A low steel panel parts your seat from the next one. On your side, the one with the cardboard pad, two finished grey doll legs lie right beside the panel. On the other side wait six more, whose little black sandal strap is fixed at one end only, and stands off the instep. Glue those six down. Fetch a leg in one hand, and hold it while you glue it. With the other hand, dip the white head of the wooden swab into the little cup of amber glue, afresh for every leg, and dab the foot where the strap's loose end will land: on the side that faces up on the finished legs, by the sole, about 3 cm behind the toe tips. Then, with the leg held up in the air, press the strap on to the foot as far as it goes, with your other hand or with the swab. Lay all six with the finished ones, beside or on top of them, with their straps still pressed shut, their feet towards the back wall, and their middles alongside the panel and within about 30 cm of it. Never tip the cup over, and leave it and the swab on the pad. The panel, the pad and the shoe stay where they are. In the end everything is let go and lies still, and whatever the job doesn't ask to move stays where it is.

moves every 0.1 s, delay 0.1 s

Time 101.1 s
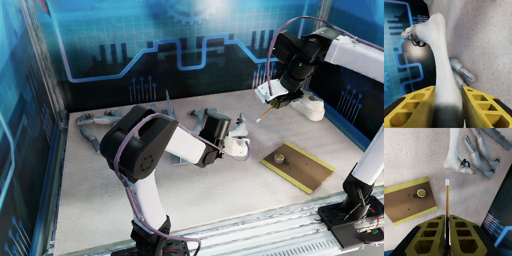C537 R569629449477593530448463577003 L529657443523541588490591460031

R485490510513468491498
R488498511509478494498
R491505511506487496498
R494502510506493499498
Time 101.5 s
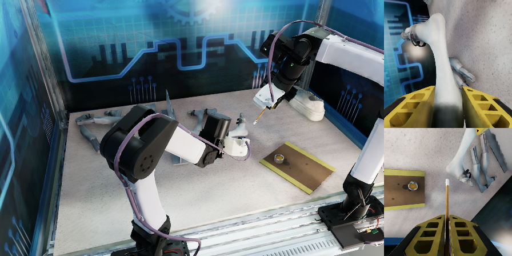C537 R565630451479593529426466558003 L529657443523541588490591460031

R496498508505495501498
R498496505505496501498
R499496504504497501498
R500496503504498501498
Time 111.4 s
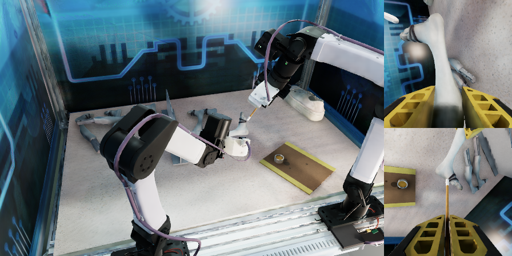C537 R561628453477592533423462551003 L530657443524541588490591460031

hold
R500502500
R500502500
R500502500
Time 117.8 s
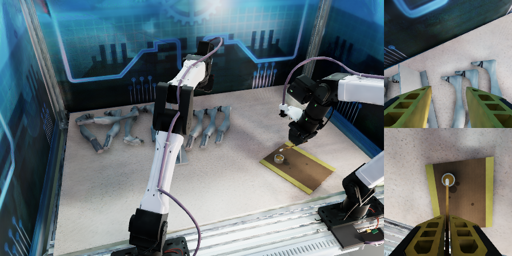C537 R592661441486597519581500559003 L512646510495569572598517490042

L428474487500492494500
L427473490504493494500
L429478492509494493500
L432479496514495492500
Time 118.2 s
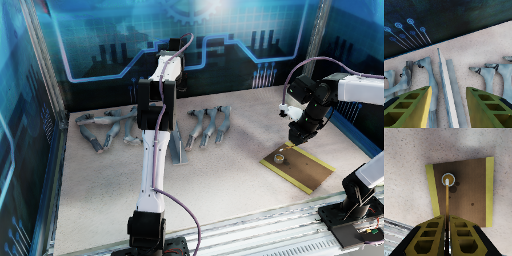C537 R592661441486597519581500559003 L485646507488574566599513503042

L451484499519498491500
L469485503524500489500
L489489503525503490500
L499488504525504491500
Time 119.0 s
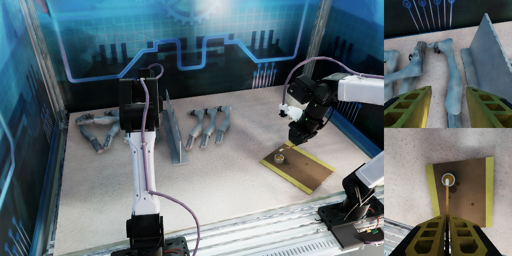C537 R592661441486597519581500559003 L467666500492567573600501510042

L503513508506502495500
L503512504503501496500
L502504502503501496500
L502497503504501496500
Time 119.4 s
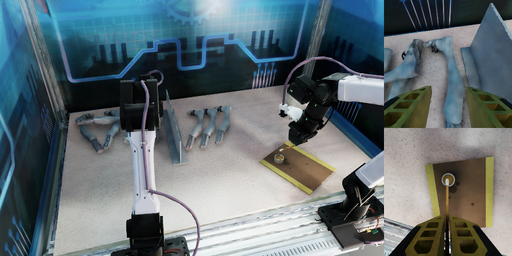C537 R592661441486597519581500559003 L467671502493566575600501509042

L502497503504501496500
L502497502504501496500
L502498501504501496500
L501499500502501497500
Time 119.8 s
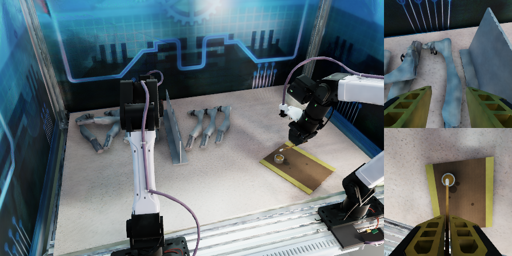C537 R592661441486597519581500559003 L467670502494564576600499509042

L500497500
L499495501
L500496501
L500497500
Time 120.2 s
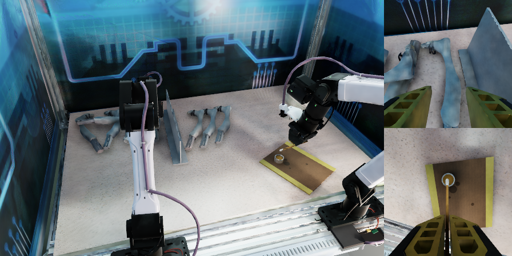C537 R592661441486597519581500559003 L467671502496564577600496508042

L500497500
L500497500
L499497500
L499497500
R499500503499500499498 L505499507501503502511
R497499506 L510501515502506502511
R496502508497499497498 L512511519501507502506
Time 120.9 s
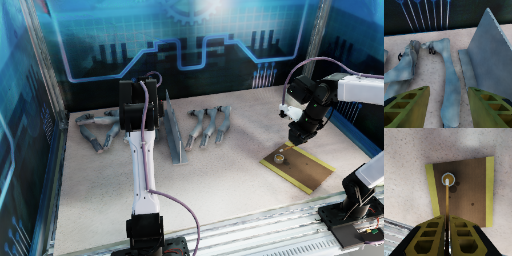C537 R592662440487597518581500559003 L468670502496563577600496508050

R495501510497499497498 L514522521500509502500
R495502509496499497498 L513533513496507502500
R497504506496499497498 L510537506495506502500
R499505504496499497498 L509531503495505502500
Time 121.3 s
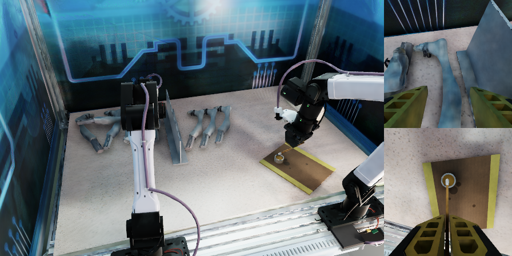C537 R591665442491599512581500559003 L468676506499564577600496504052

R500504503497499497498 L509525502496504501500
R500504502497500498498 L506523500496502500500
R500505502497500498498 L503524497495501500500
R499502502 L503519498496501500500
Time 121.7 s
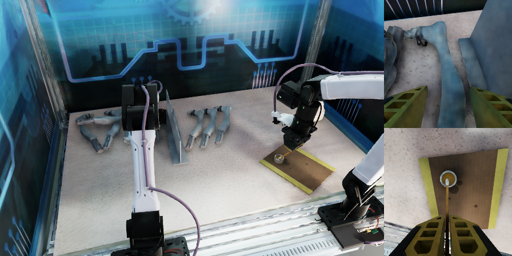C537 R591669442494600508580500559003 L469683505500568574600496504052

R500502502 L504516499497501500500
R500502502 L506513499497501500500
R500502502 L506513499
R500502502 L506513499
R500502502 L506513499
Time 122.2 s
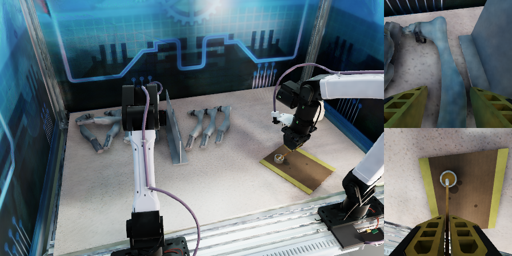C537 R591669442495600507580500559003 L469685505500568573600496504052

R500502502 L504511499
R500502502 L503506500
R500502502 L503501501
R500503502 L502501501
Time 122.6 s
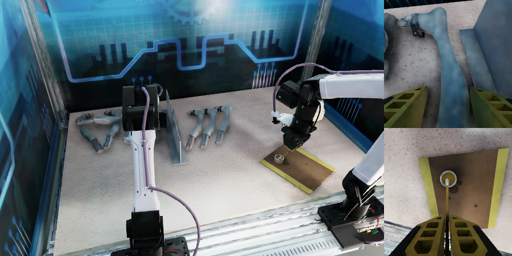C537 R591669442495600507580500559003 L469687505500570572600496504052

R500502502 L502501500
R500502502 L502501499
R500502502 L502501498
R500502502 L501501498
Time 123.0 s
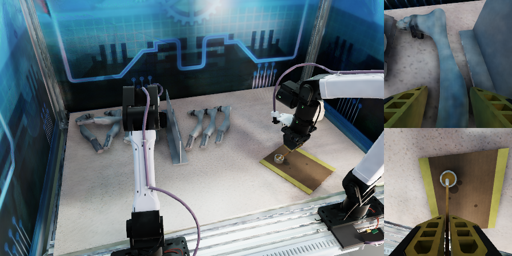C537 R591669442495600507580500559003 L469687505501569572600496503052

R500502502 L500501498
R500502502 L499501498
R500502502 L499501498
R500502502 L499501498
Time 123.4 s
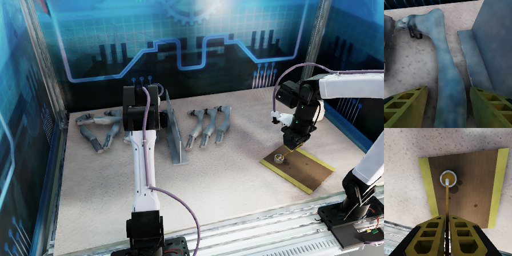C537 R591669442495600507580500559003 L469687505501569572600496503052

R500502502 L499501498
R500502502 L499501498499500500460
R500502502 L499501498499500500460
R500502502 L499501499500500500467
R500502502 L499500499500500500470
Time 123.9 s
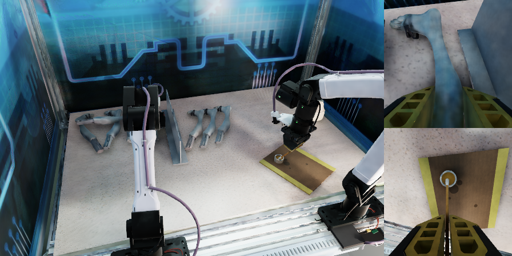C537 R591669442495600506580500559003 L469687505501570572600496503031

R500502502 L499500499500500500471
R500502502 L499501499500500500471
R500502502 L499472503505500500490
R500502502 L499444507511500501490
R500502502 L491433505513500506490
R500502502 L484424503515500511490
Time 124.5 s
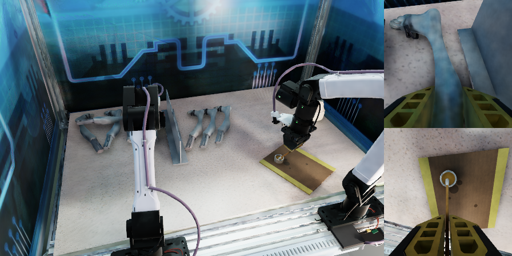C537 R591669442495600506580500559003 L470686505501570571600496503030

R502496498503500502498 L475420501517504523490
R505490495506500505498 L468425498517507532490
R507482492510501507498 L463433495515510540490
R507474491513500510498 L460435494514511545490
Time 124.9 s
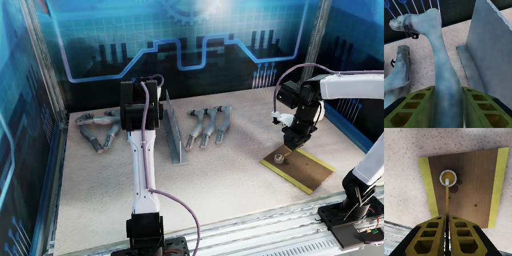C537 R592668441494600508581500559003 L467673503496565576599512495030

R503464497516498511498 L474429496514514548490
R501460501516495509498 L490420499515517549490
R500465504513486502498 L519411502516520543490
R500468507511478495498 L541407504515522538490
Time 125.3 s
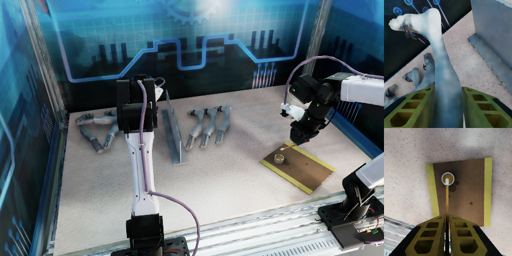C537 R592659440485597521579499561003 L461666498485561578585548479030

R496464511512469492498 L566416500513526531490
R495462514513462489498 L576429492509528526490
R493461516514458487498 L575449479504531523490
R491460517515456486498 L571464468501533523490
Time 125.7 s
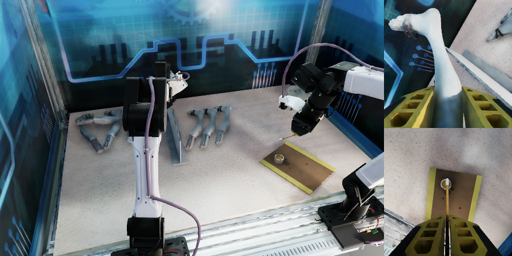C537 R591650444484595525559489580003 L482650497494554584559570460030

R488459520516455486498 L566474459499536523490
R486458523517455486498 L565481453498539523490
R485460525518455486498 L562485450499541522490
R485462524519455485498 L560487447500542521490
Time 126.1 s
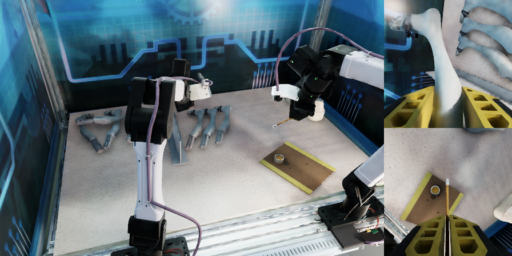C537 R586639451482593531519472594003 L503648485511560579524575439030

R485467522518455484498 L556489447502539518490
R485471520517455483498 L553489448504537516490
R487478518515458482498 L545490460507527511490
R488483516513460483498 L538491472510518507490
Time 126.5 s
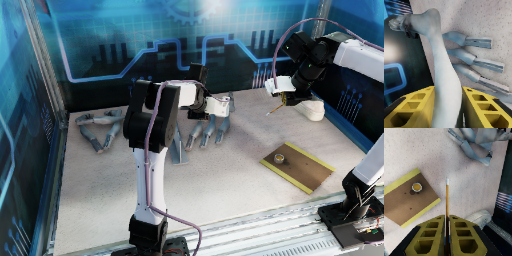C537 R581631458480591537475459588003 L519651469527568568486573433030

R487487516513465485498 L532499483508511503490
R484488518513469488498 L529506491506507500490
R485496516509479493498 L519495502508503498490
R484502516506488498498 L511489509509501497490
